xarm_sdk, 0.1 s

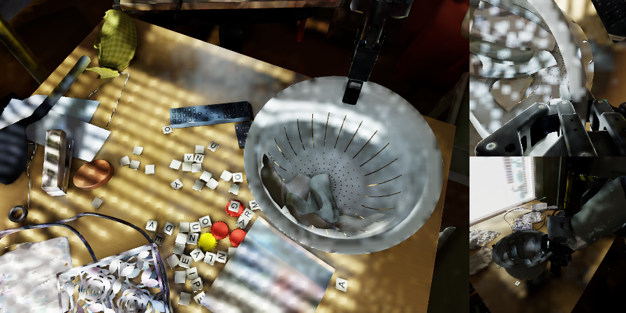R 556 194 176, 51 -12 -85, -77 37 -52, 16. Camera 852 13 554, -45 -1 -89, 1 100 -1
arm.set_servo_cartesian([556.5, 194.1, 176.1, -148.6, 5.6, -112.2])
arm.set_gripper_position(158)

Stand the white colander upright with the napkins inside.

arm.set_servo_cartesian([533.0, 189.6, 158.2, -142.6, 0.8, -103.6])
arm.set_gripper_position(3)
